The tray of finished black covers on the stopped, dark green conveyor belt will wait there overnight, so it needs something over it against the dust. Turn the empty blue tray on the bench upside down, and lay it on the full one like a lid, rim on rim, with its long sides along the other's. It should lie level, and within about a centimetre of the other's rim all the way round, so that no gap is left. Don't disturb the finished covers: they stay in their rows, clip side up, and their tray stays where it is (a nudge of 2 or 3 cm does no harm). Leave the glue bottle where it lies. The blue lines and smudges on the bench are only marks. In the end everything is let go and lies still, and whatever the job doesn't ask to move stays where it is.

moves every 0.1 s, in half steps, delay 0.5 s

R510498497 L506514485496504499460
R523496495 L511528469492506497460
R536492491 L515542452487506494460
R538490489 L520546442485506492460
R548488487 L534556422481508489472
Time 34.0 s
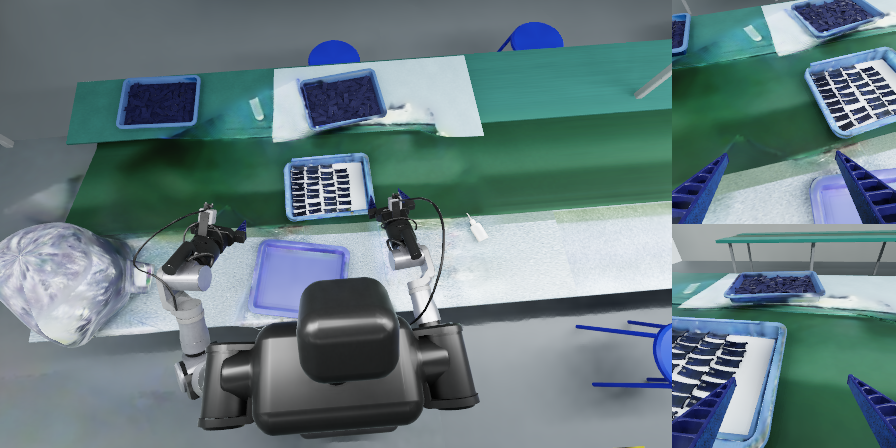C572 R542789375478528594597499523104e569751244 L411758339515558580598500482104e409744226

R557486484 L540564407479506489487
R565484483 L545568399477504489500
R563484483 L553566397475504488500
R553488485 L553564397475502488500
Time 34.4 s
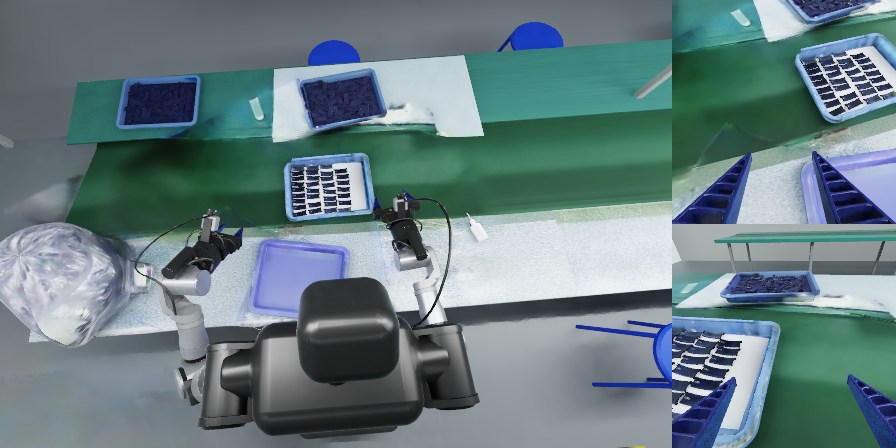C572 R549787373478528593597500523104e574749243 L415765330521564574597494478044e410744220

R544490488 L555564397475500488500
R534492491 L553564399473496490500
R529494492 L553564403471494490500
R519496493 L543552423475490490500
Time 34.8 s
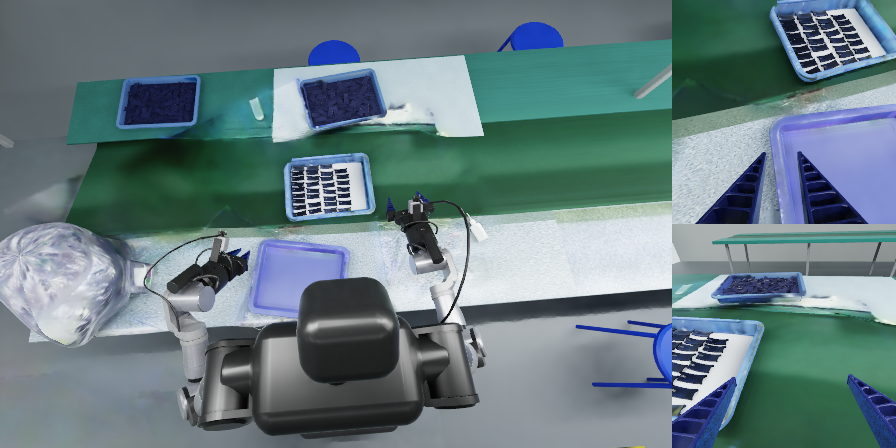C572 R562784370478528594597500523104e585745241 L424778311529573562595482476032e415743207

R519496495 L531542442481482493500e518482462
R509498495 L520530462486482496500e504482472
L514526470486488498500
L511518483490490499500
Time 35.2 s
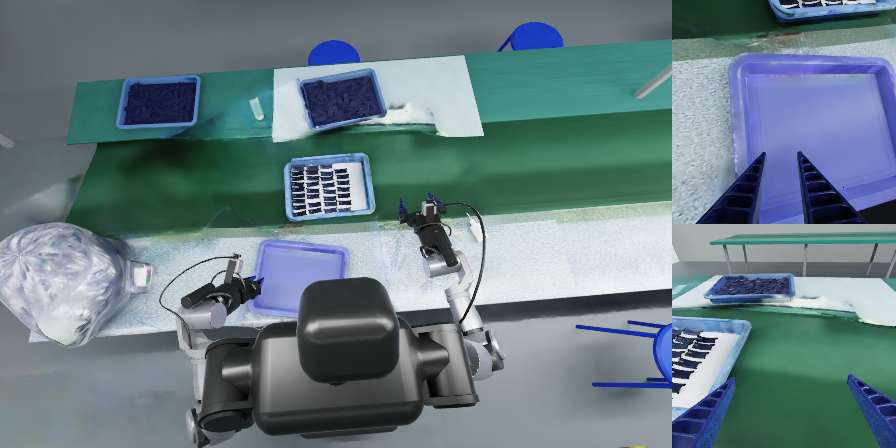C572 R569783368478528594597500523104e593740239 L435791290534581549594471483032e422741196

L510514487494492497500
L505508493e489492494
L501504496e482492495
L501502496
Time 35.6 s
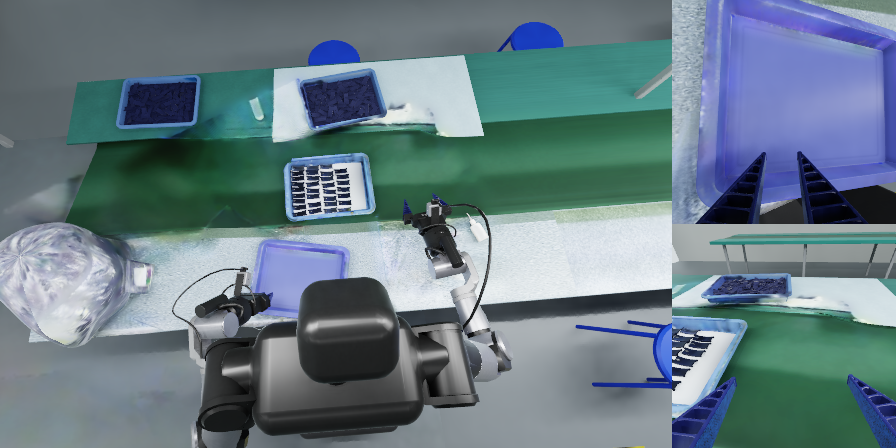C572 R572783367479528594597499523104e596739239 L439799281531585543594467497032e426738190

hold
hold
hold
L496524497
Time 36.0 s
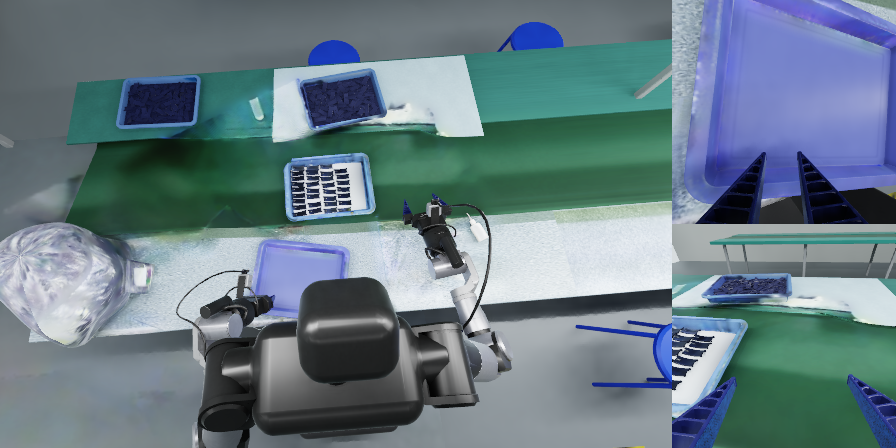C572 R572782367478528594597499523104e596739239 L440800280530586542594466501032e426738189

L494550497
L484560496
L474558496e477498509
L458536508e461496517
L450520513
L439504530498494500500
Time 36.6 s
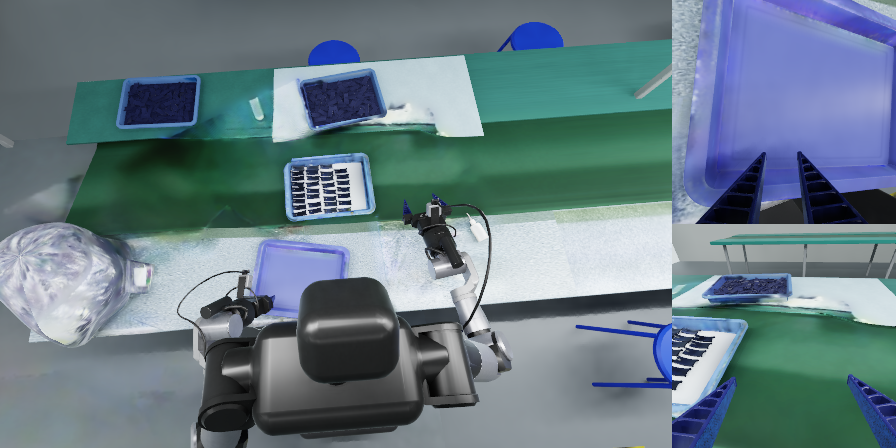C572 R572782367478528594597499523104e596738238 L439805280530586542594466501032e425738189

L433500533496488497500
L411502540497482495500
L399504542497478493500
L500500500500500500500
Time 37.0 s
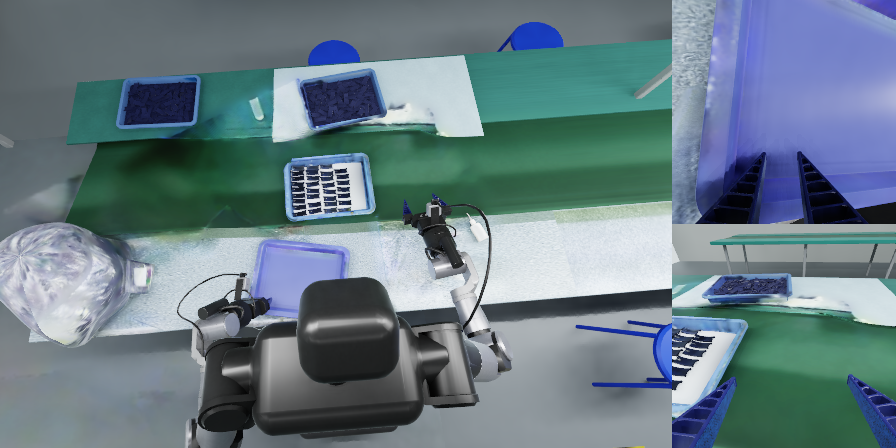C572 R572782367478528594597499523104e596739238 L433813281531586541594465502032e421738192

L500500500500500500500
L524504485
L518500490
L506496499
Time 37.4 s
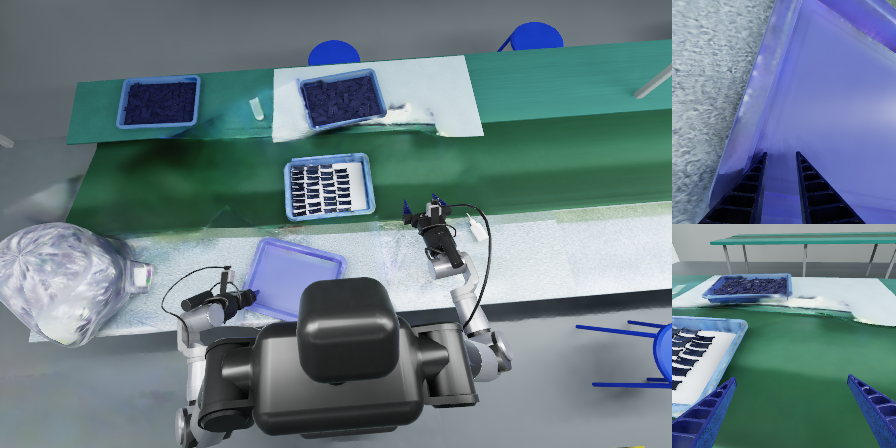C572 R572782367478528594597499523104e596739238 L421812287533584543590459511029e415738197

hold
hold
L500478500
L500456498
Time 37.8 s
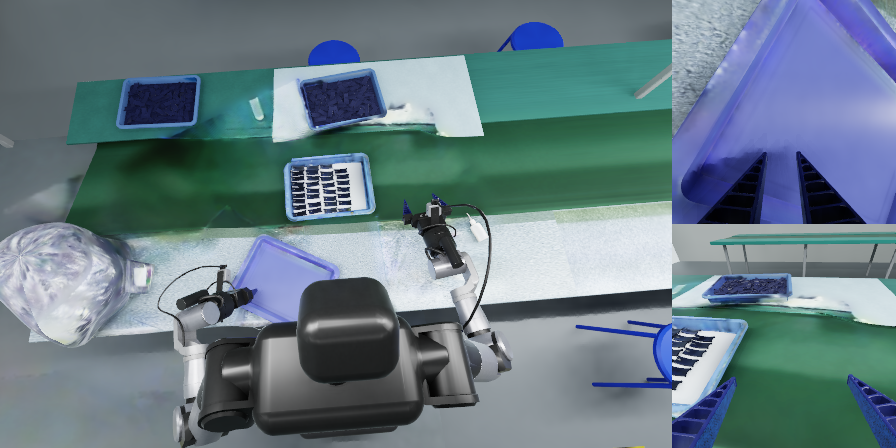C572 R572782367478528594597499523104e596739238 L422812287533584542591459511030e414738198

L499436496
L497428492
L496440487
L496454483
L498476488
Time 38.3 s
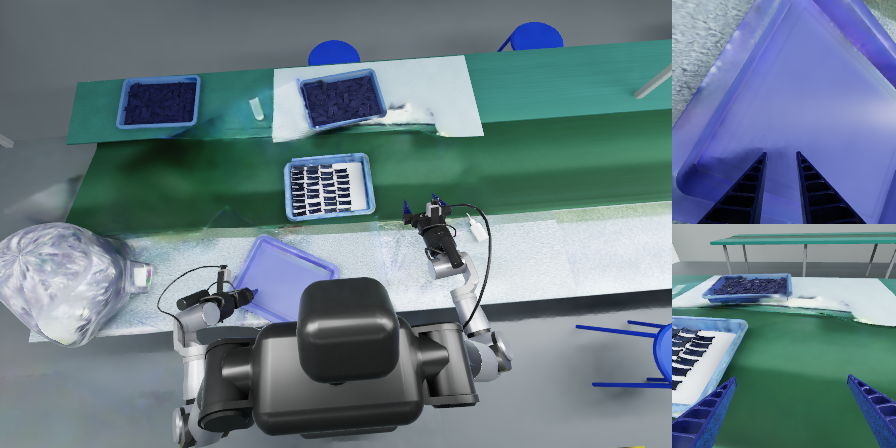C572 R572782367478528594597499523104e596739238 L423808286533584542590459511030e413737196

L499492496
hold
hold
hold
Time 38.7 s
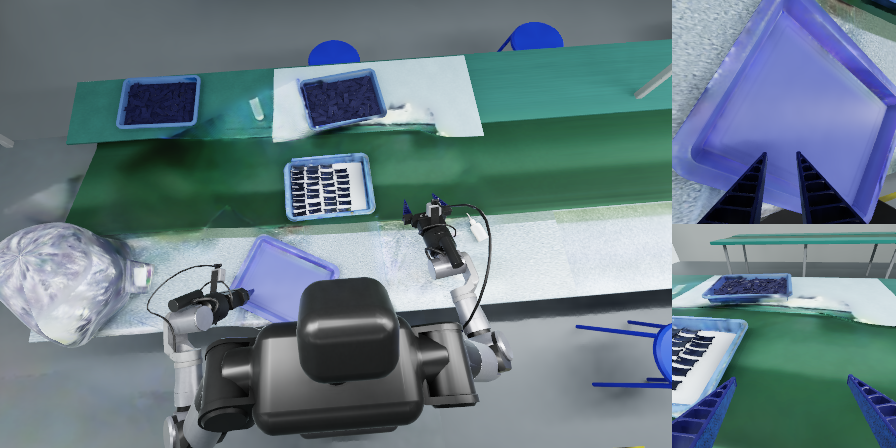C572 R572782367478528594597499523104e596739238 L422796284533584542590459511030e411734194

L508500497500500498500e503498496
L528504486502500488500e511494483
L556506474505498477500e521486467
L572508462507494467500e529478452
L581502455508486461500e539468443
L573496454508476459500e546460436
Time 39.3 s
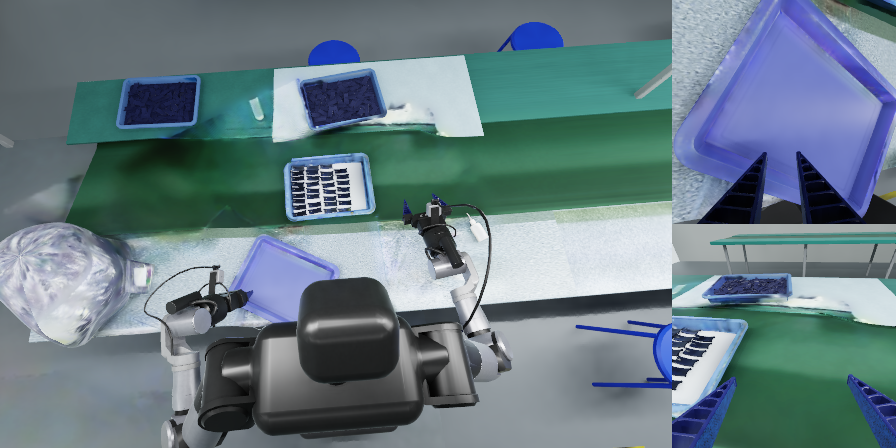C572 R572782367478528594597499523104e596739238 L422795283533584543591459511030e412732191

L559490454506464460500e552450435
L535492455503454464500e558444436
L511496453500448470500e559438442
L483506449495442477500e558436450
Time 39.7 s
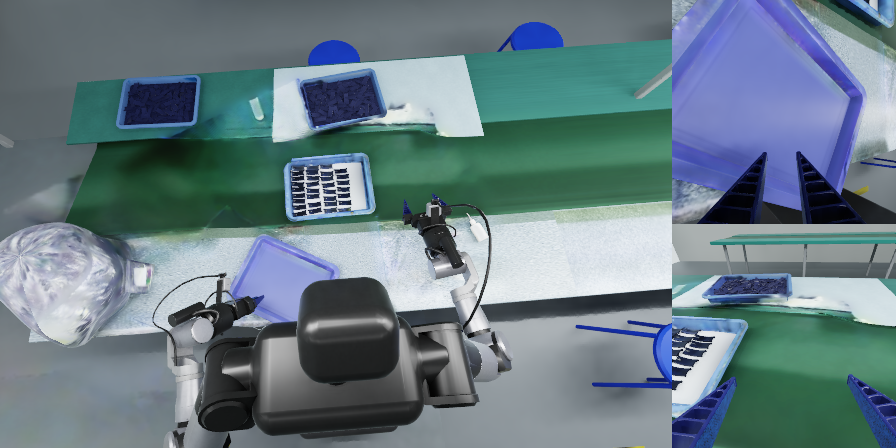C572 R572782367478528594597499523104e596739238 L437794277549572550578439511030e417728183

L468516443490440484500e557436458
L461524436487444490500e551440467
L463526434485454494500e542450476
L470526441486464496500e533462485
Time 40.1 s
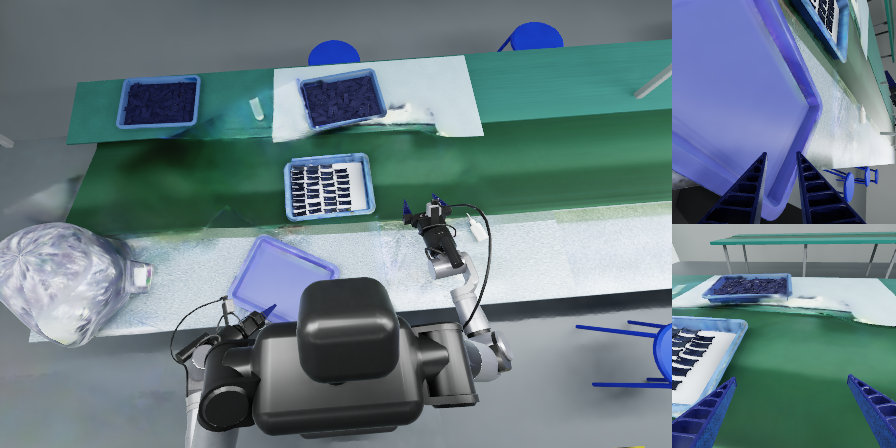C572 R572782367478528594597499523104e596739238 L445791270547556569553420528030e428717171

L481516463492478499500e520478491
L494508483494492499500e508490497
hold
hold
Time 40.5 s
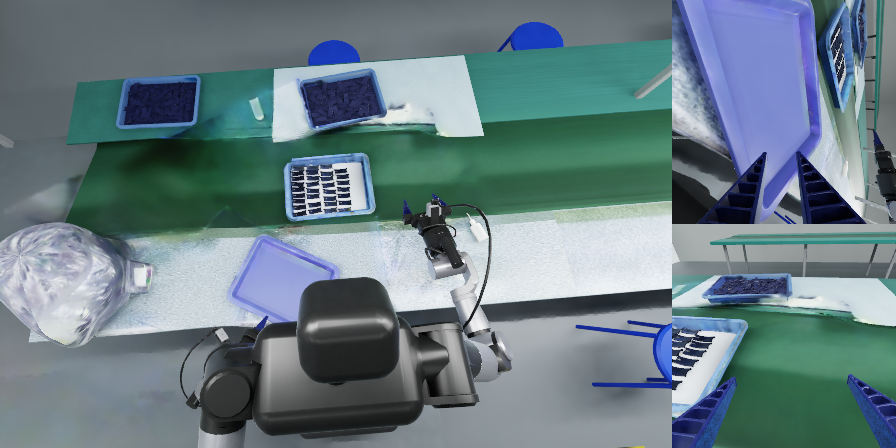C572 R572782367478528594597499523104e596739238 L437795258522558578530420551030e437706164

hold
hold
L501522508
L502542516
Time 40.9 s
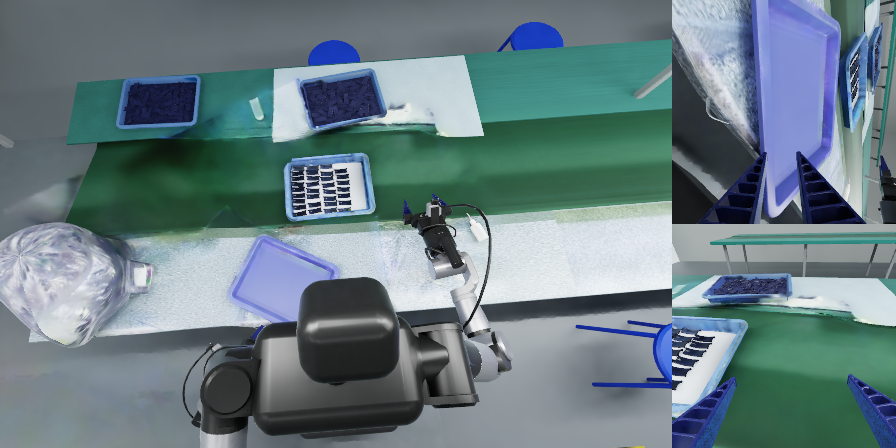C572 R572782367478528594597499523104e596739238 L435797253516561578525422557030e441703162

L506550525
L506544525
L506528517
L506522515
L506522517e476518511
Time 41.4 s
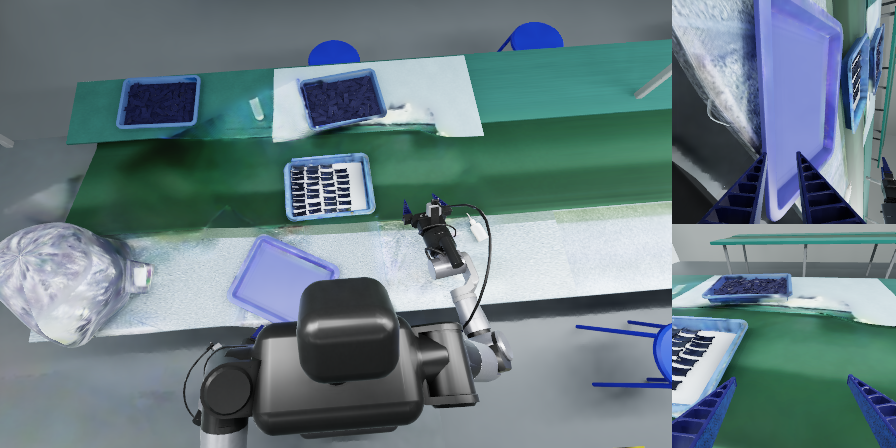C572 R572782367478528594597499523104e596739238 L434801255515561578525422557030e440706163

L505518519e474516510
L506516513
L505512511
L503508508
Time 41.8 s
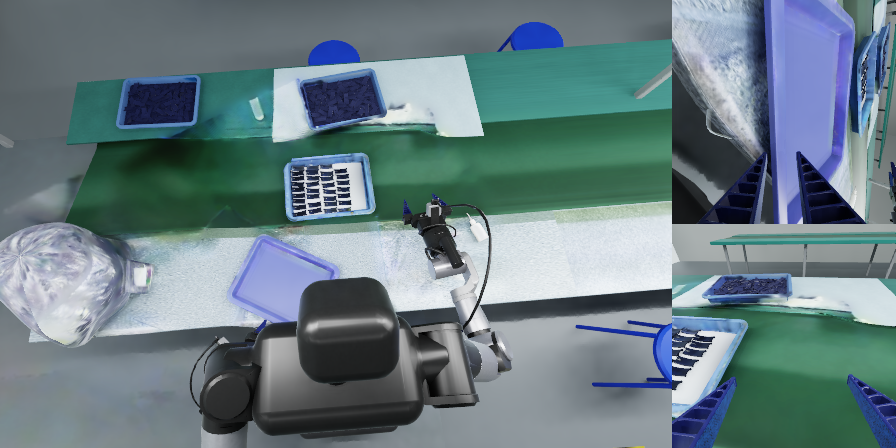C572 R572782367478528594597499523104e596739238 L435807258515561578525422557030e438713166

L503508508
L505508509
L505508511
L505508511
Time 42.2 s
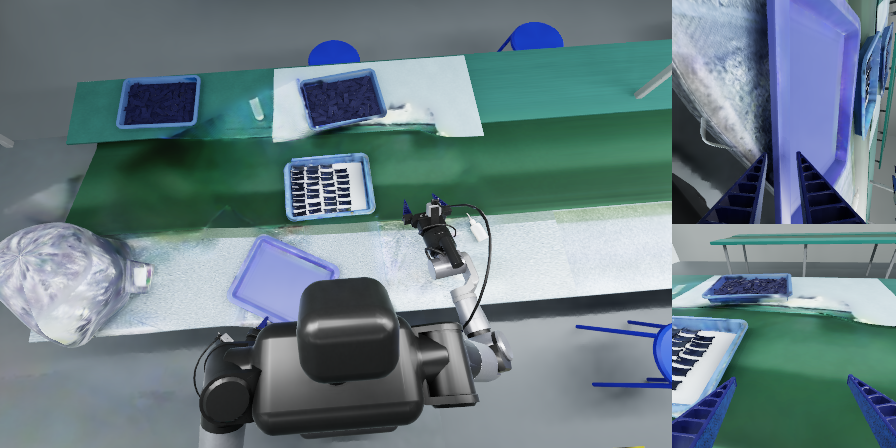C572 R572782367478528594597499523104e596739238 L436810261515561578525422557030e435715168

L503506507
L504504503
hold
hold
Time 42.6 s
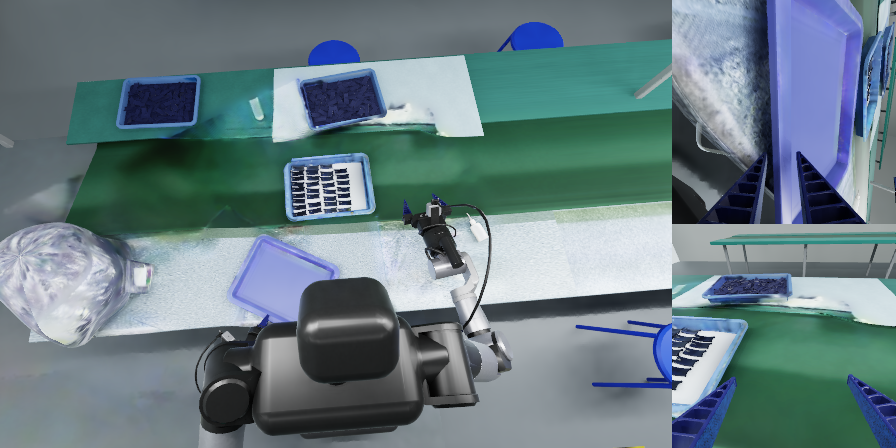C572 R572782367478528594597499523104e596739238 L436812263515561578524422557030e435717169

hold
hold
hold
hold
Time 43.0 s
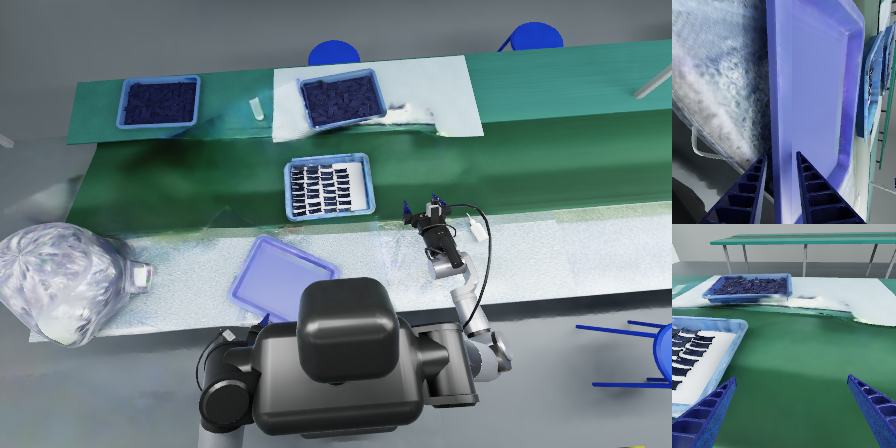C572 R572782367478528594597499523104e596739238 L436812264515561578525422557030e434718169

hold
L500500500500500500470
L500500500500500500470
L500500500500500500483
L498500498500500500483
L498500498500500500483
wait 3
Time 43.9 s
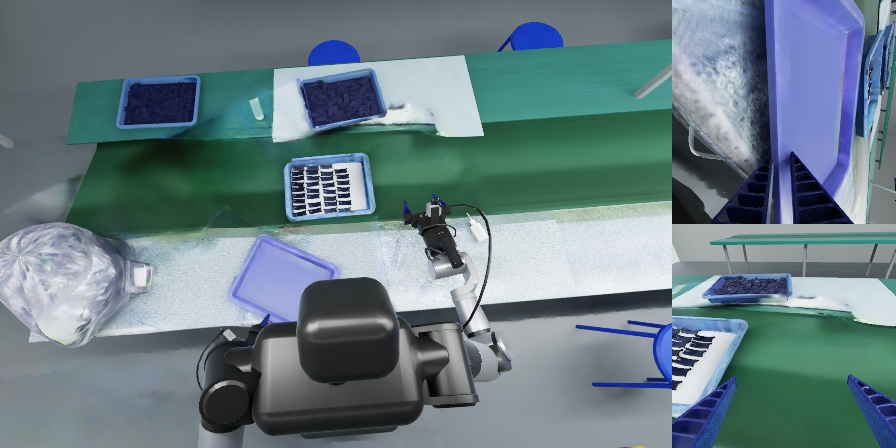C572 R572782367478528594597499523104e596739238 L436812264515561578525421557018e434718169

hold
L497478504
L497458506500502500490
L493432517502510500490
L488420527502514500490
L474408541502524500490
L465402549502530500490
L457408560504536501486
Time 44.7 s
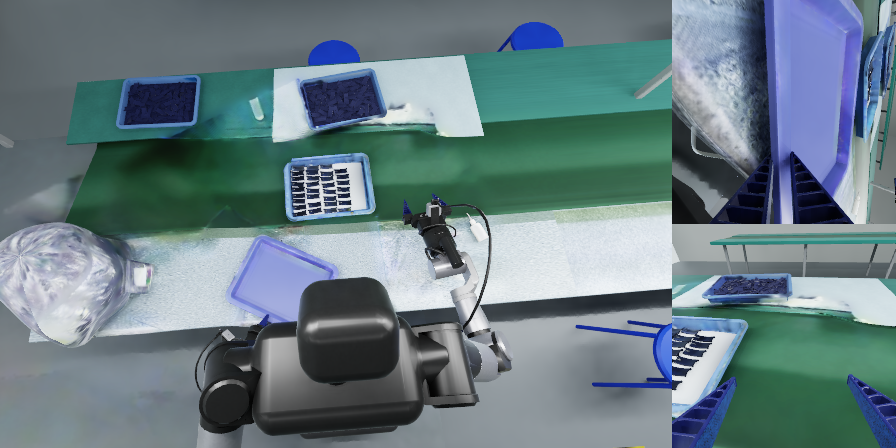C572 R572782367478528594597499523104e596739238 L435809264515562577525422557017e429714169

L461416563502540500488
L455428570502540502489
L457438573502540502491
L456434579502534502492
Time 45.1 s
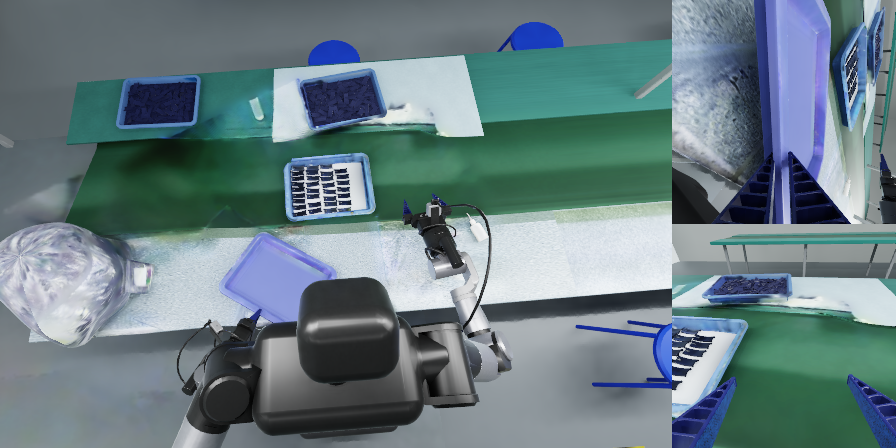C572 R572782367478528594597499523104e596739238 L429792271526562574533422553013e410703173

L456426582504530503493
L466424570504530501493
L472424557502530500493
L485454532502518500493
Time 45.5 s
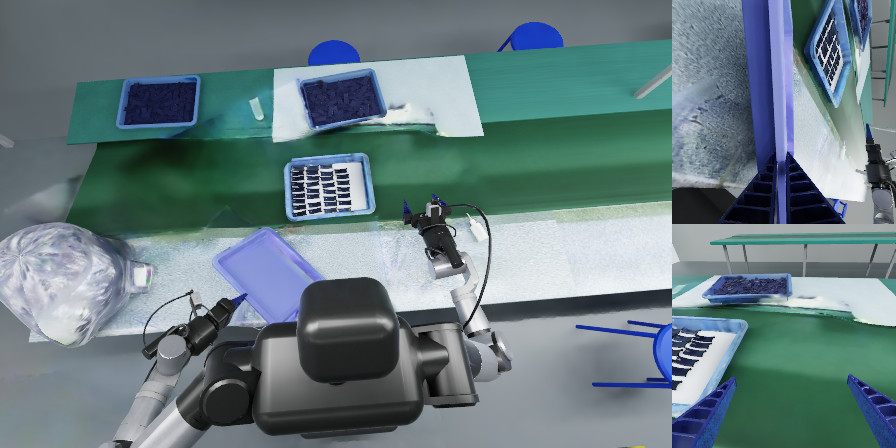C572 R572782367478528594597499523104e596739238 L422777283547561563546421542008e391694187

L494482515
hold
L504498503
L504498503
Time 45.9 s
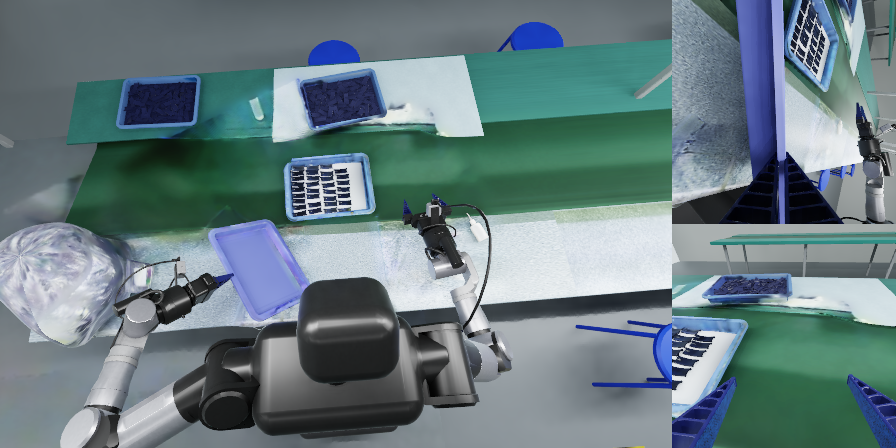C572 R572782367478528594597499523104e596739238 L414763296560561551554422531008e381692201

L504496503
L504496503
hold
hold
